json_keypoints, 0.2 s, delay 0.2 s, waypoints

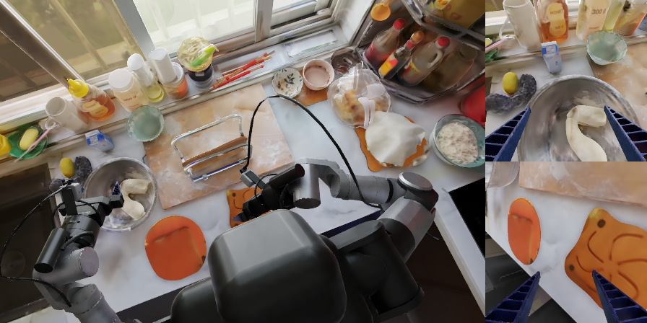R 206 -37 73, 9 64 -77, 22 -76 -61, 74. L 435 323 164, 77 -22 -60, -25 -97 2, 103. Camera 132 -9 1065, 22 -10 -97, -39 -92 0
{"right": {"points": [194.7, -113.2, 164.5, 195.5, -0.8, 101.2, 216.2, -72.8, 44.0]}, "left": {"points": [342.5, 349.2, 235.9, 419.3, 263.6, 165.3, 450.5, 382.9, 162.4]}}

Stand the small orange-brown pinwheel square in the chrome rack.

{"right": {"points": [205.1, -89.0, 149.2, 199.0, 2.9, 58.9, 251.6, -70.2, 30.3]}}
